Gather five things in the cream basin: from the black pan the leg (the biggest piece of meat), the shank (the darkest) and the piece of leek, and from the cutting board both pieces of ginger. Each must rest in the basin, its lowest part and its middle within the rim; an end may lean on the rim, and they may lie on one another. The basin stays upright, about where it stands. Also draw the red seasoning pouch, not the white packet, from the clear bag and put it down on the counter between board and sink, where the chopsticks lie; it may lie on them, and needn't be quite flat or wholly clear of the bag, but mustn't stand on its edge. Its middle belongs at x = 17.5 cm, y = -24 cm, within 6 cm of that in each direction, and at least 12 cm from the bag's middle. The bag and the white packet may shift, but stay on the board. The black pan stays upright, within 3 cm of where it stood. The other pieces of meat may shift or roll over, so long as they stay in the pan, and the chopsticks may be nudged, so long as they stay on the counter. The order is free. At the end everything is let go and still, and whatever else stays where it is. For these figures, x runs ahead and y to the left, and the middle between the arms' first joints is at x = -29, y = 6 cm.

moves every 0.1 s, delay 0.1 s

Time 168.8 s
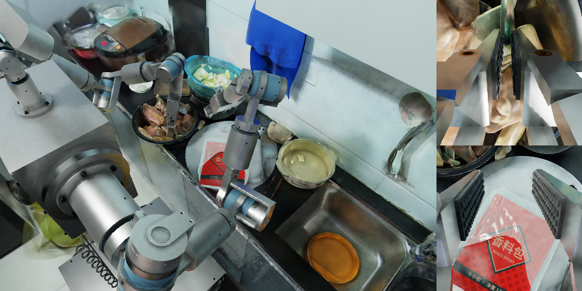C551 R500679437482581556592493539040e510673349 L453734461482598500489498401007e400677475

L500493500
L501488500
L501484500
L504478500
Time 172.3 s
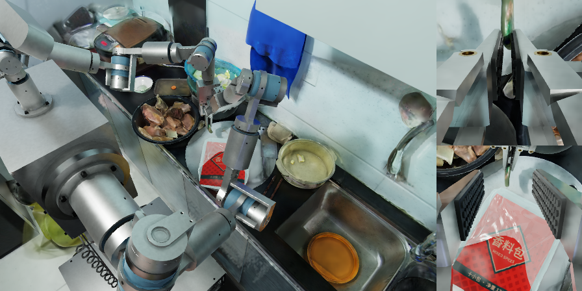C551 R500679437482581556592493539040e510673349 L493725465499600500404499472006e419649473

L502500501e500499500
hold
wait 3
L501506501
L503511502
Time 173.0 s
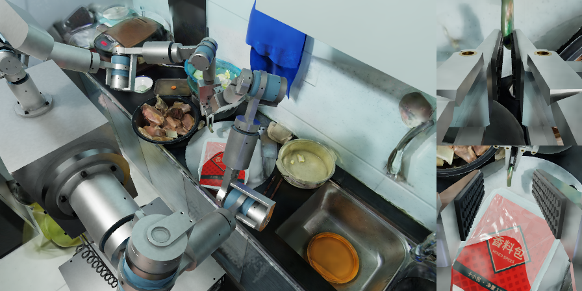C551 R500679437482581556592493539040e510673349 L494725465500600500403500474006e419649473

L503511502
L502511502
L502513502
L502514502e501508492
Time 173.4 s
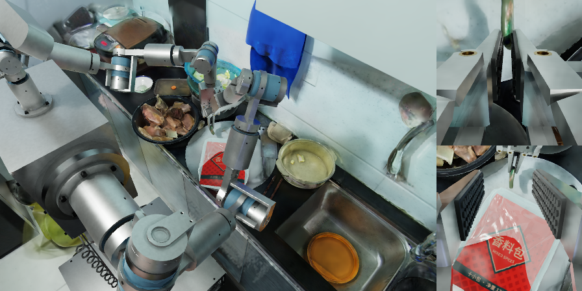C551 R500679437482581556592493539040e510673349 L495730467500600500403500474006e419650472

L502514502e501508492
L502514501
L501514500
L500514500
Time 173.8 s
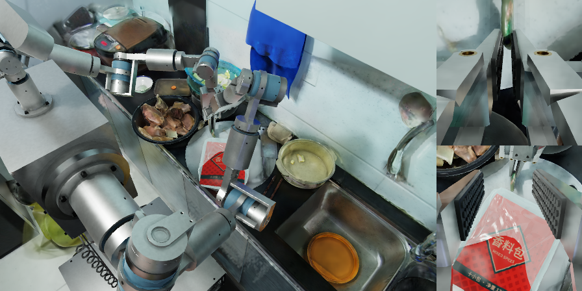C551 R500679437482581556592493539040e510673349 L496735468500600500403500474006e420652470

L500512500
L500506500500500500514
L500501500500500500510
L500500500500500500506
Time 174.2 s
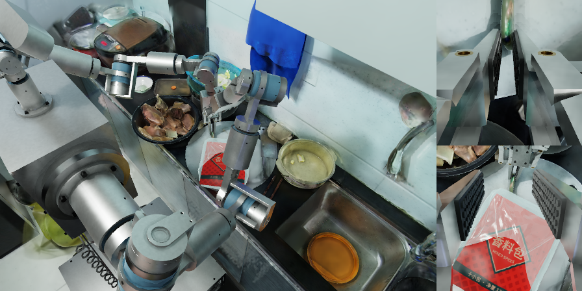C551 R500679437482581556592493539040e510673349 L496739467500600500403500474012e419654470

hold
hold
hold
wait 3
L503498501500500500517
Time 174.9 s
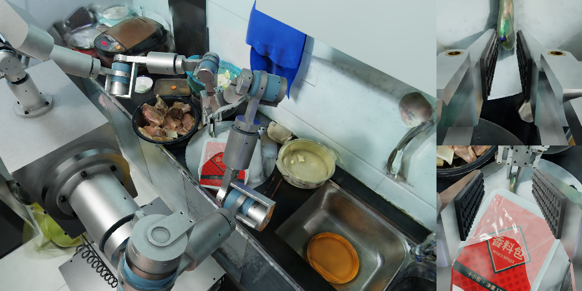C551 R500679437482581556592493539040e510673349 L496739467500600500403500474015e419653470

L507496501500500500517
L505489499500500500521
L501483497500500500512
L485473493500500500509
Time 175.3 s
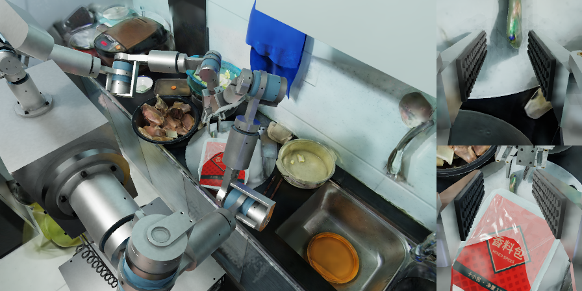C551 R500679437482581556592493539040e510673349 L498737468500600500403500474037e420652469

L472466489
L461467492500499500500
L457467492
L456468502500493501500
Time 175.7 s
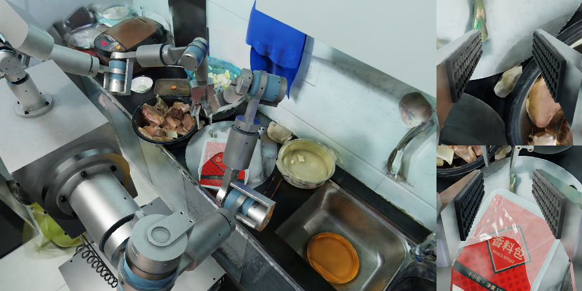C551 R500679437482581556592493539040e510673349 L486722463501600500404501473041e414656476

L458469512500487501500
L460470519500484500500
L462471522500482500500
L463472523500482500500
